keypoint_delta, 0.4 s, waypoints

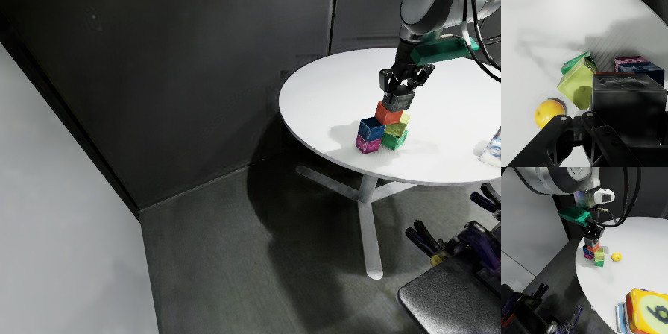R 381 425 665, 0 100 0, -99 0 -15, 48. Camera 614, -8 70 71, 99 11 0

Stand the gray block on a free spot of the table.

R495475503461500489541501509
